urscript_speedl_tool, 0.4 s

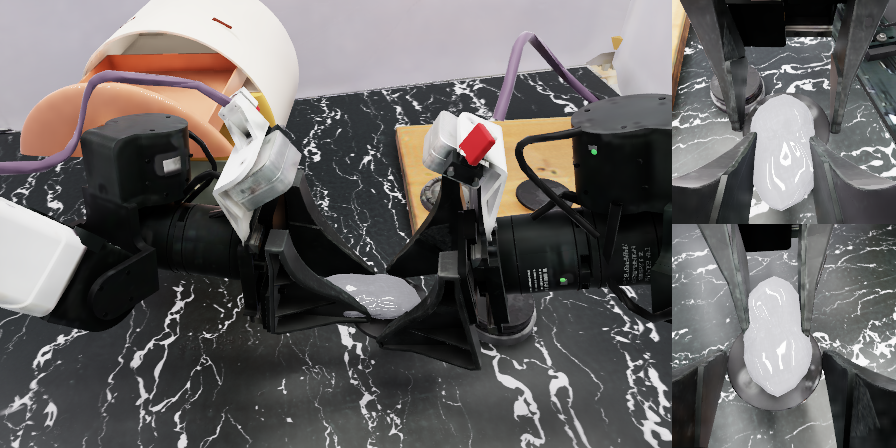R 31 322 255, -94 27 18, 19 1 98, 69. L -1 317 261, 99 11 -12, -13 1 -99, 36. Camera 433, -4 68 73, 100 6 0

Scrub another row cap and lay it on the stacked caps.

speedl(in_tool([0.000, 0.000, 0.000, 0.00, 0.00, 0.00]), a=5) # right
rq_move(98) # right
speedl(in_tool([0.000, -0.001, 0.000, 0.00, 0.00, 0.00]), a=5) # left
rq_move(187) # left
